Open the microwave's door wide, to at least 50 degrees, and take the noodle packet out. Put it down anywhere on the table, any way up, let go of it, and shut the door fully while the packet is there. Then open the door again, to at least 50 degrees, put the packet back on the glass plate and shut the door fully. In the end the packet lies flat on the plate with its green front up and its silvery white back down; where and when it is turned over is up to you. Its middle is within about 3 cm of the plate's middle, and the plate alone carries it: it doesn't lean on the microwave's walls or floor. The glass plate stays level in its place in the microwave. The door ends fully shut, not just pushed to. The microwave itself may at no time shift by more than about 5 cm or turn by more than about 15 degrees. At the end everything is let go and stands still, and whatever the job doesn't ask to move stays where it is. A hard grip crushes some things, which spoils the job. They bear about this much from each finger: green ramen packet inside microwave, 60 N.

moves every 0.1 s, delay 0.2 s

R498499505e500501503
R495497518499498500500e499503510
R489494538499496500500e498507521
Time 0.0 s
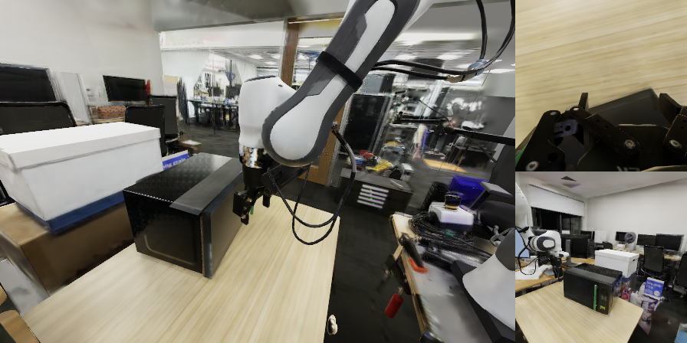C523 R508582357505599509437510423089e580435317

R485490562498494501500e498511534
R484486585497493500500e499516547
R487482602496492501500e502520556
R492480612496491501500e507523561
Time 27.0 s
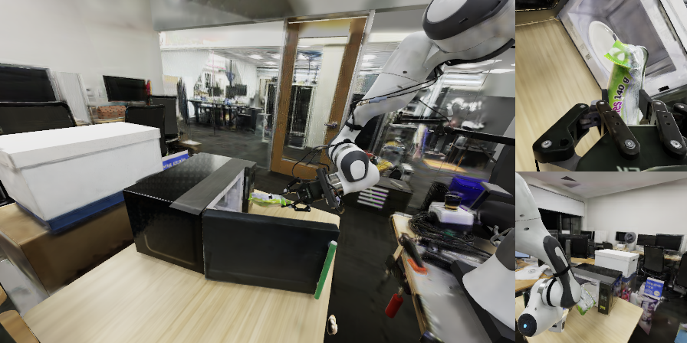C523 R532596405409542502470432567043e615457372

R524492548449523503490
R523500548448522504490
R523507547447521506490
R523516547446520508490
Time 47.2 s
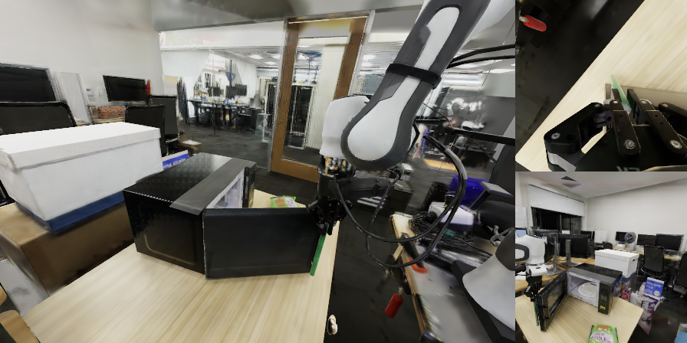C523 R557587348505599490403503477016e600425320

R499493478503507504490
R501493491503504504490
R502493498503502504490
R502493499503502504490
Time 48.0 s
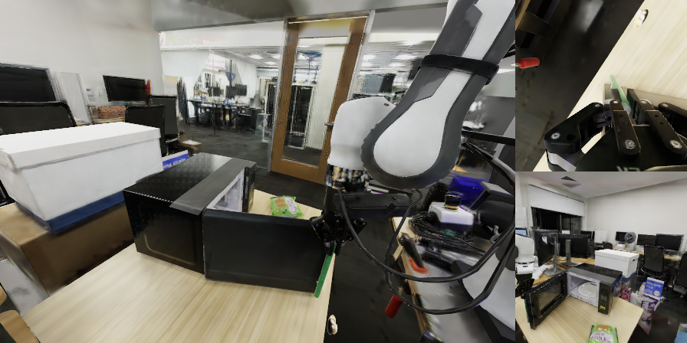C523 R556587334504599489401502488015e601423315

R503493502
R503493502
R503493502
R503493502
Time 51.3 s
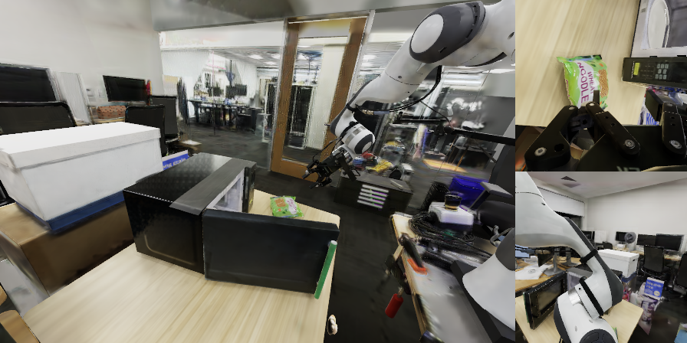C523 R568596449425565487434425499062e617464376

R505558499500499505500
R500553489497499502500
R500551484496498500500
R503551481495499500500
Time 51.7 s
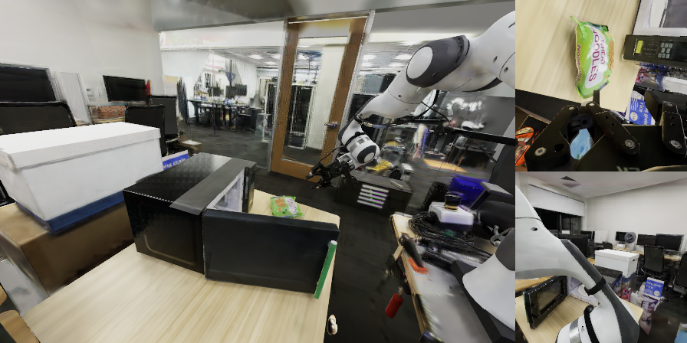C523 R573602459419558495443418491062e625475382

R506552480495499499500
R507552478494499499500
R507549478494499499500
R506543478494499499500
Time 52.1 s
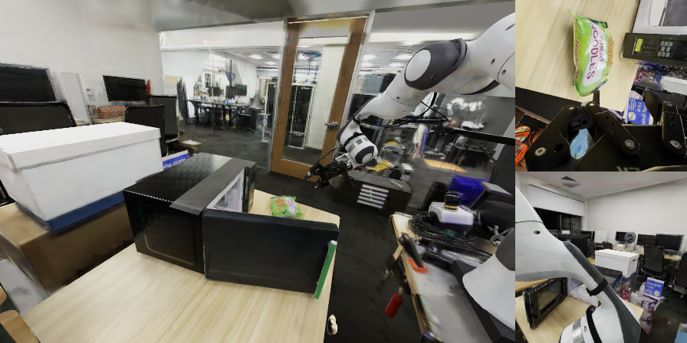C523 R572603460418557495443418490062e625478382

R505534480495499500500
R503523484496499500500
R502511490
R500501495
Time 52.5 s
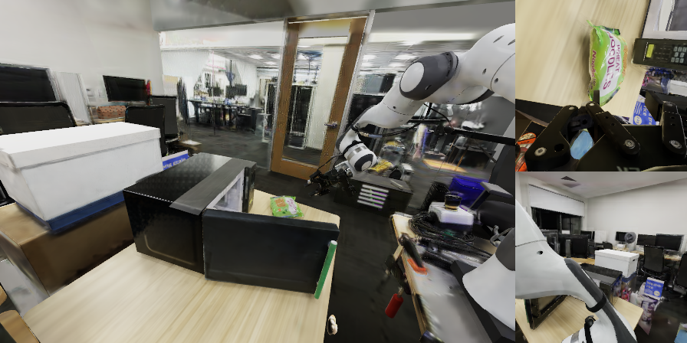C523 R573613457418557493443418493062e625484384

R499496498
R499495498
R500496498
R500497497
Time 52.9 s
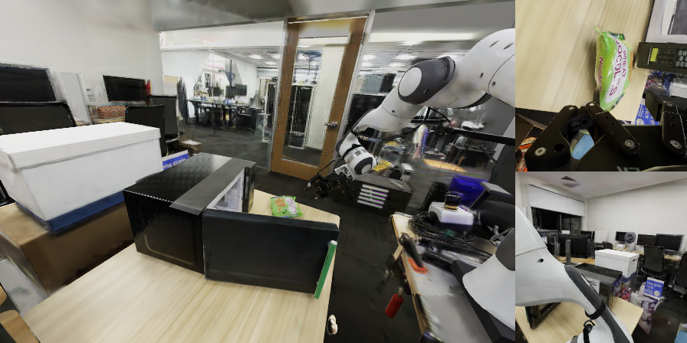C523 R574615455418557491443418493062e625486384

R500497498
R500497498
R500497498
R500497498
R500498497
R500498497
R500499497
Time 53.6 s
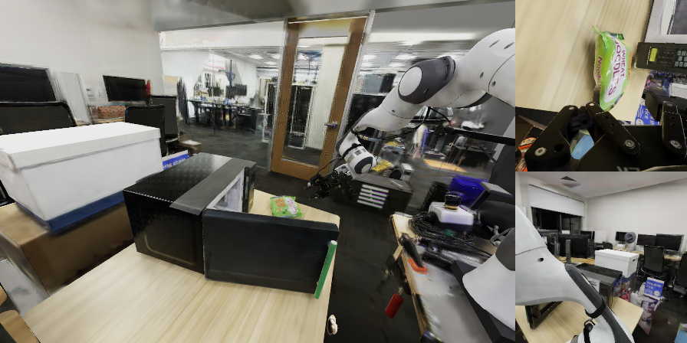C523 R574615456418557491443418493062e625486384

R500500498
hold
hold
hold
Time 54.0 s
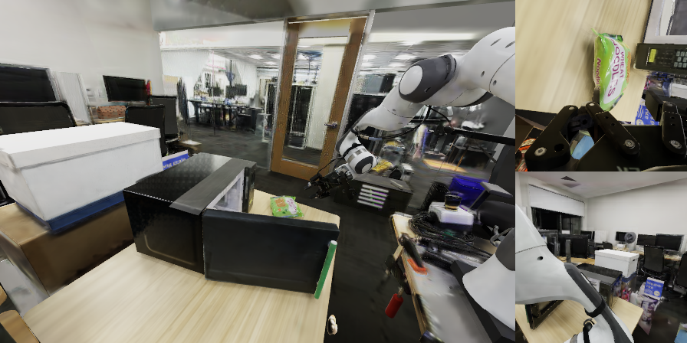C523 R574614455418557491443418494062e626485384

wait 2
R497505500500501501500
R494511499500501502500
R485524496500501505500
R478537495500501508500
R475545497500501509500
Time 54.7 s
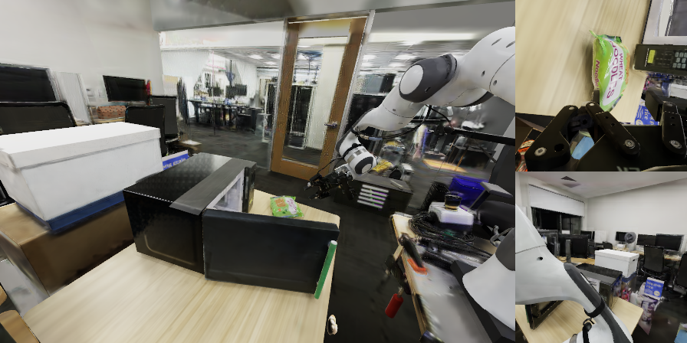C523 R573614454418556490444417494062e626486384

R476548502502502508500
R481541508503502507500
R485533512504502505500
R491523515504502504500
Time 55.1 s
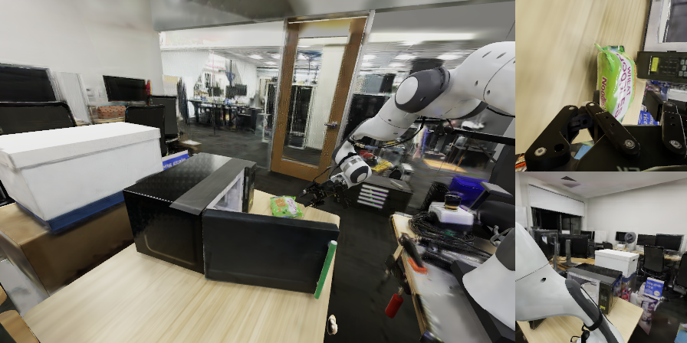C523 R567622449415552488448415497062e626492385

R494517515504502503500
R496512514504502502500
R497510512503502502500
R497509510503502502500
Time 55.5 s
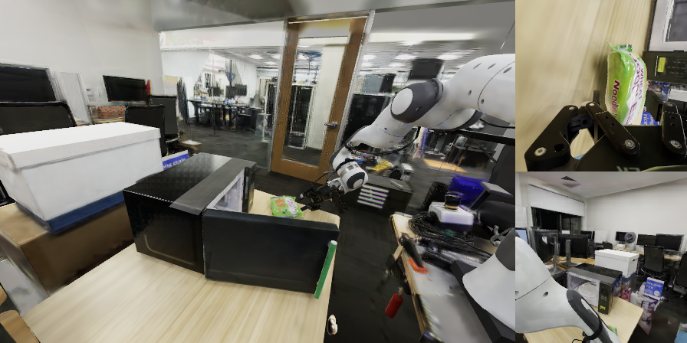C523 R564629449414550489450413497062e626500385

R497510509503502502500
R497510508503502502500
R497509507503501502500
R498507505
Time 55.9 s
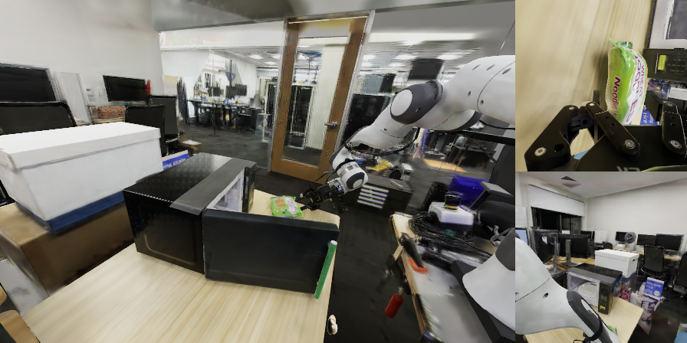C523 R564629450414550490450413497062e626501385

R498504504
R498500502
hold
hold
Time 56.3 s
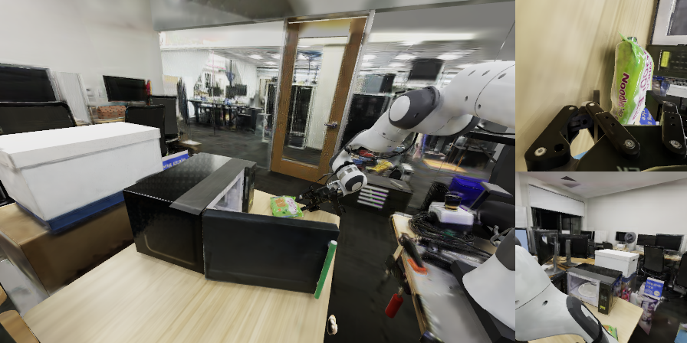C523 R563631452413548492452412495062e626504385

R500499498
R501499498
R502499498
R502499498
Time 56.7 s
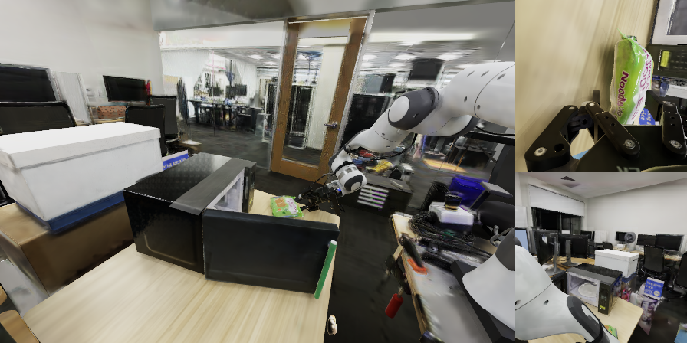C523 R563631453413548492452412495062e625505385

R502499498
R501499498
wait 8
R490496500499501499500
R480493501499502498500
R475493500499502498500
R475495499499502498500
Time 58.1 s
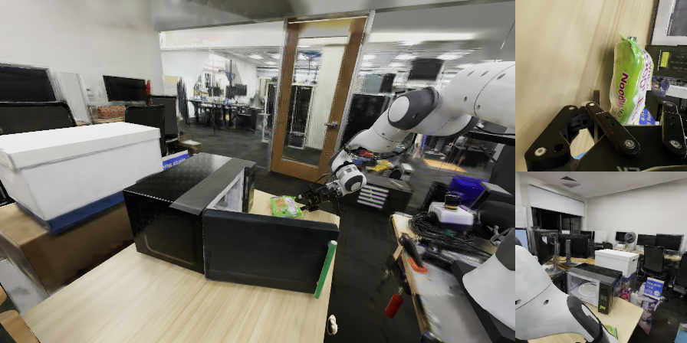C523 R562631452413548492452412495062e625504385

R476497499499502498500
R478499500499503498500
R485500502499503499500
R491500504499503499500
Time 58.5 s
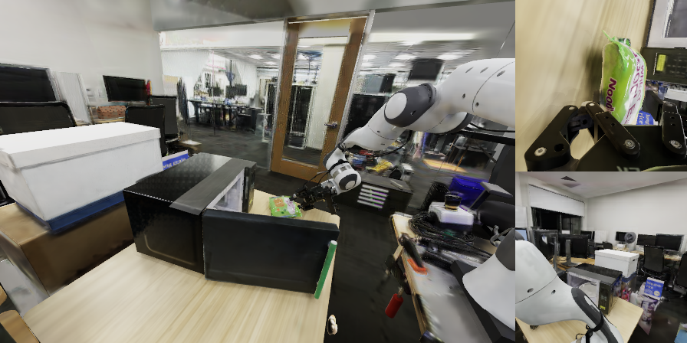C523 R554630451413548491452412494062e621503385

R497499505499503499460
R499499506499503499460
R500499506499503499460
R499499506499503499460
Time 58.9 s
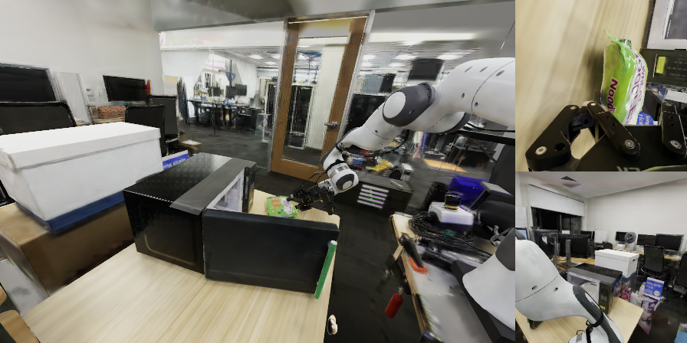C523 R552630450413548491452412494055e619503385

R499498506499503499460
R500499505499502499461
R501499503499501500461
R502500501499500500461
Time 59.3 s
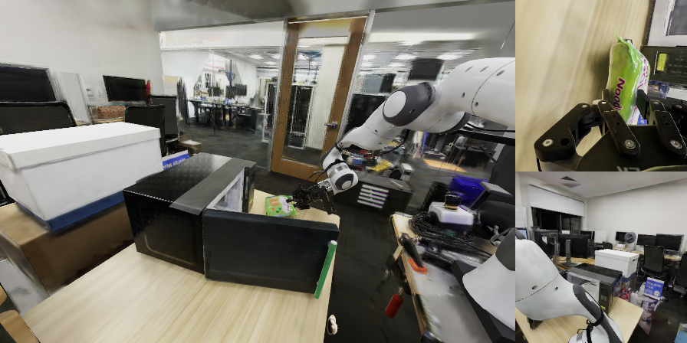C523 R551630451413549492451413496039e619503385

hold
hold
hold
R499500498
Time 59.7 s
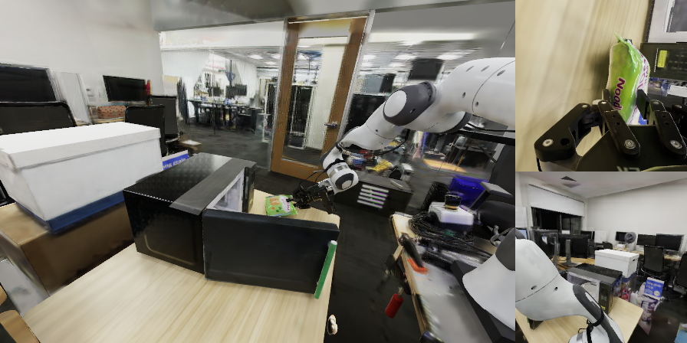C523 R552630452413549493451413497039e620502385

R502498498501498501490
R505495498501497501490
R506482498501497502490
R507470498501498503490
R507454498500498504490
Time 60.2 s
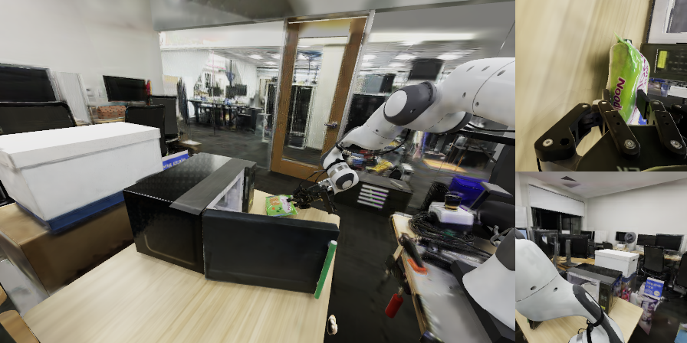C523 R552630452413549493451413497039e620502385

R507442496500498506490
R506446494500498506490
R506454492499498505490
R504471490499498503490
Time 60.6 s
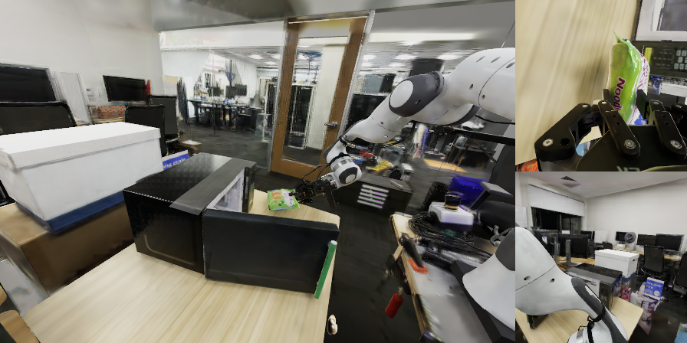C523 R554622453412548493453412496039e622496385

R502483489499498502490
R500491490
R499494492
R499494494
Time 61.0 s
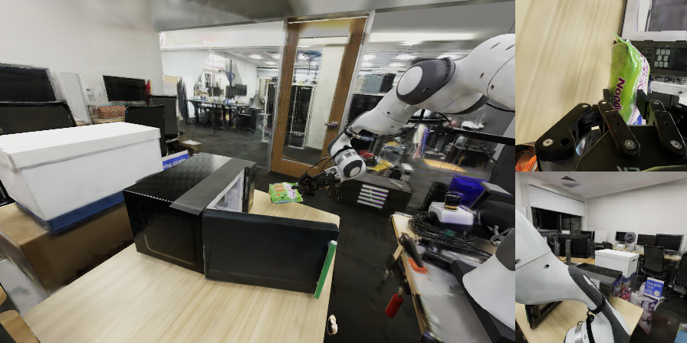C523 R555612453411545493455411496039e624488384

R500494495
R500494497
R501495498
R501497499
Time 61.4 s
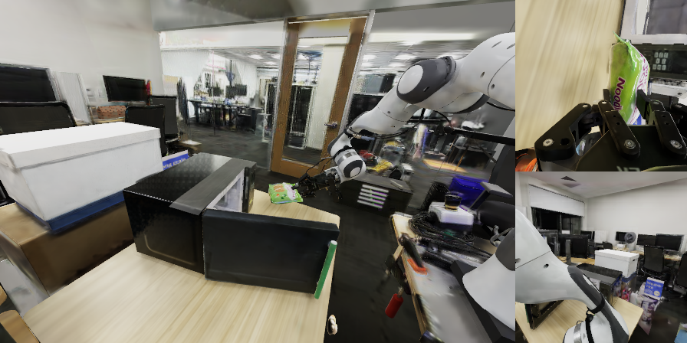C523 R555611452411545492455411497038e624488384

hold
hold
hold
hold
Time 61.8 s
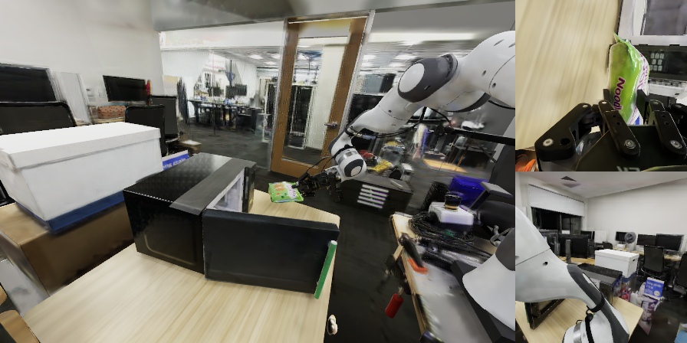C523 R555610451411544491456410497038e625487384

hold
hold
hold
hold
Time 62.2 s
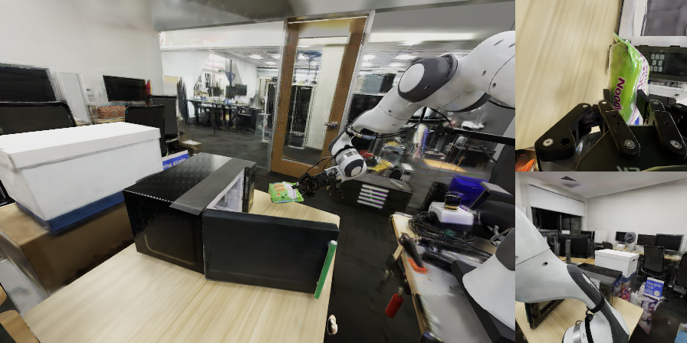C523 R555610451411544491456410496038e625486384

R497499495
R495497488500501500490
R488492472500503501490
R482486459500504501490
R476481446500506500490
R475478438501508499490
R475476431501508498490
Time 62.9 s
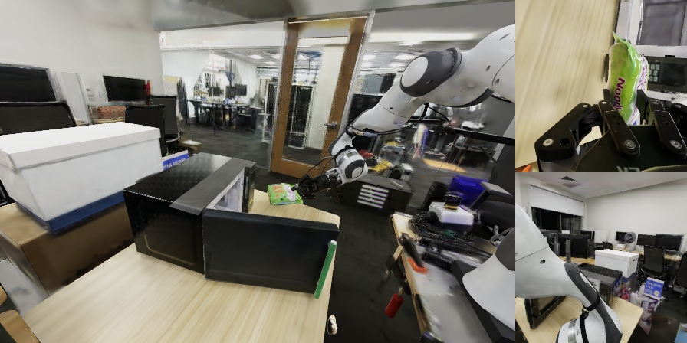C523 R552609443410542491458409496038e624482383

R477474427500509498490
R478475426500508498490
R478477426500508498490
R473486430500506498490
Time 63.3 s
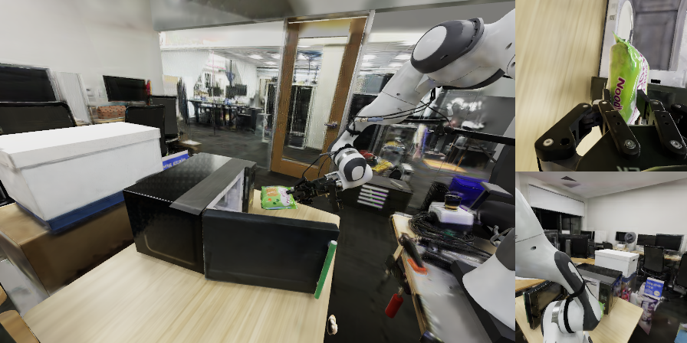C523 R542603423408540496460408499038e623470380

R467494433500505498490
R458504442500503498490
R451512450500502498490
R440519467501502499490
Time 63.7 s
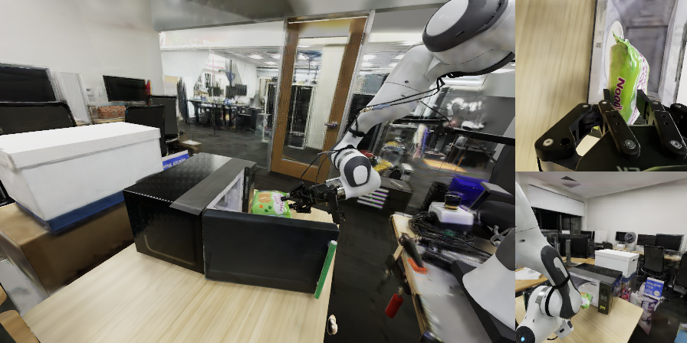C523 R534599404408539500461408501038e621462376

R431525481500503500490
R425531495500504501490
R420536506500506501490
R418539514500508500490
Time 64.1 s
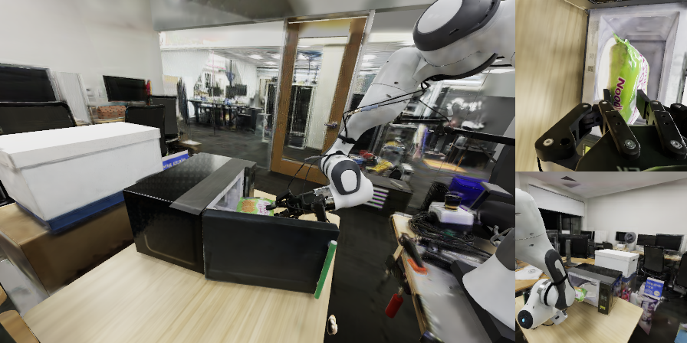C523 R517601388407537502463407500038e611465375

R418540517499509500490
R419536518499510499490
R420533519499511498490
R423530520498511498490
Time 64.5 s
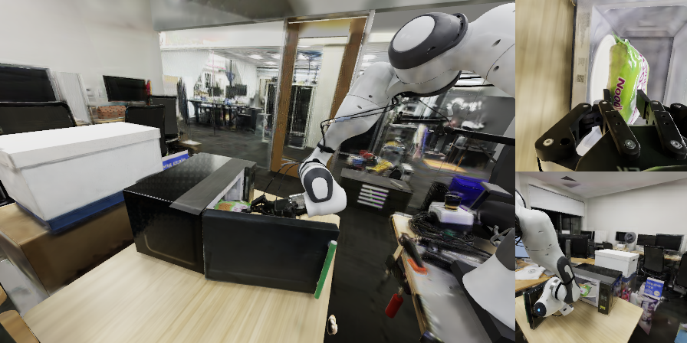C523 R494607389406534507466406501038e598476375

R425528520498510497490
R434528519498510497490
R443528517497510496490
R456529515497510495490
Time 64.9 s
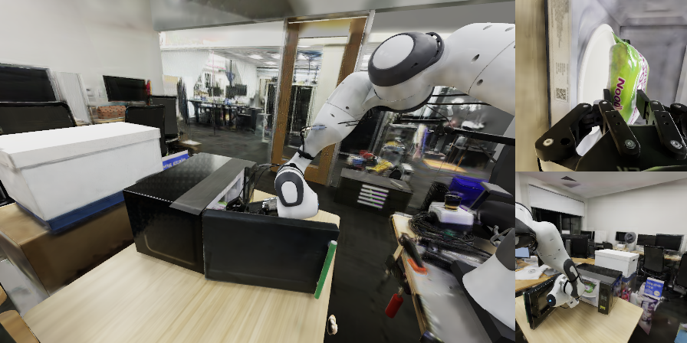C523 R473611393407534515466406503037e586487371

R466530514497510495490
R476528512497508495490
R482527511497507495490
R489523509497505496490
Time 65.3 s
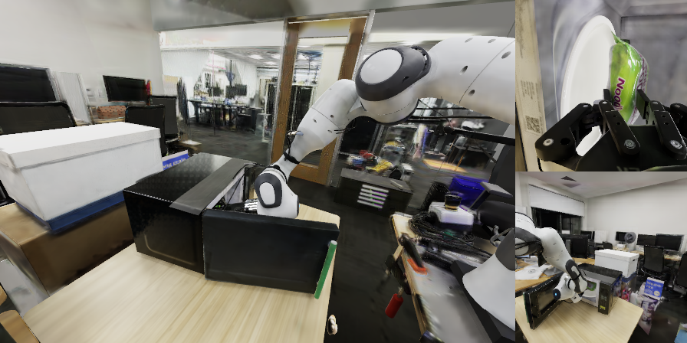C523 R460614395409535521465406506037e578494367

R493520507498504497490
R496516506498504497490
R498514504498504497490
R499510503498503497514e501511501
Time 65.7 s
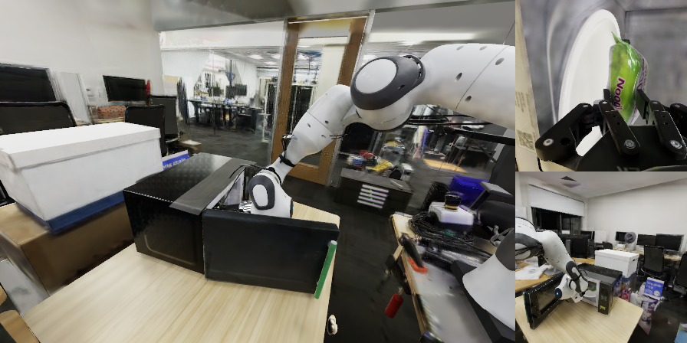C523 R457617397410536523465407507037e576498365

R500508501497503497506e503508502
R506504499497503497517
R513501498497503497510
R527499494497502496509
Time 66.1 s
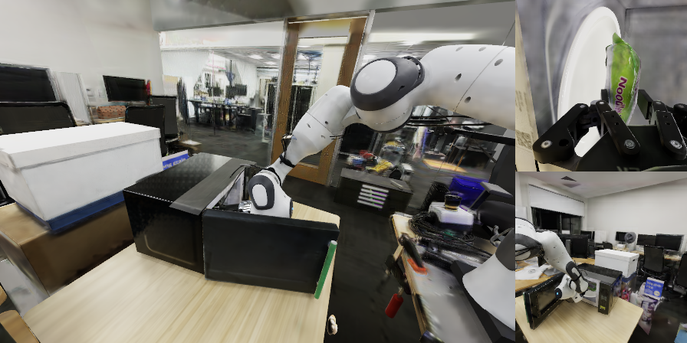C523 R456617397410536524465407507044e576499365

R539495491497500496500
R555490489497497497500
R566485487497493498500
R575483486497490498500
